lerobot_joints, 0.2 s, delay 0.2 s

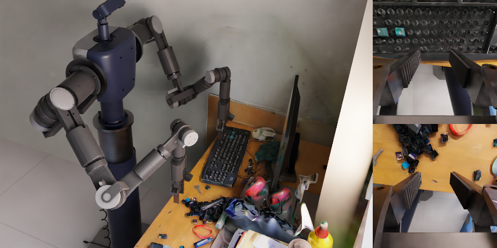R joints -43 67 50 -103 52 122 49, 417 -258 106, 0 -1 -100, 3 -100 1, 48. L joints -116 -101 125 -104 -9 132 -44, 453 234 84, -1 0 -100, 3 -100 0, 48. Camera 869 -1413 1300, -28 78 -56, 94 34 0
{"right_j1.pos": -43.2, "right_j2.pos": 66.8, "right_j3.pos": 50.3, "right_j4.pos": -103.3, "right_j5.pos": 51.8, "right_j6.pos": 121.7, "right_j7.pos": 49.0, "right_grip.pos": 65, "left_j1.pos": -116.3, "left_j2.pos": -100.8, "left_j3.pos": 125.0, "left_j4.pos": -103.9, "left_j5.pos": -9.3, "left_j6.pos": 131.5, "left_j7.pos": -43.6, "left_grip.pos": 64}

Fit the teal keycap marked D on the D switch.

{"done": true}
